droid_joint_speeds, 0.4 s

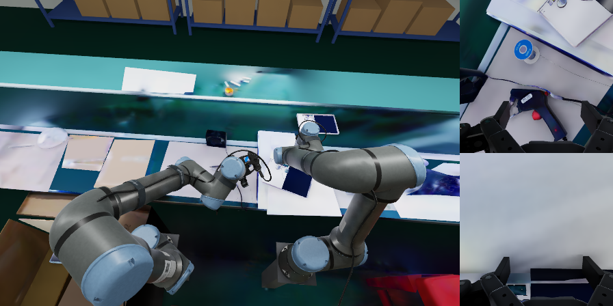R joints -78 -107 -122 -41 90 29, 500 -339 17, 0 0 -100, -32 -95 0, 88. L joints -125 -83 -132 -28 100 28, 338 -36 180, 47 -11 -88, -79 -51 -36, 87. Camera -186 -10 1079, 57 2 -82, 7 -100 2

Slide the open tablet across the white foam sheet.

[0.05, 0.11, -0.15, 0.05, 0.00, 0.15, 0.00, 0.00, 0.00, 0.00, 0.00, 0.00, 0.00, 0.00]
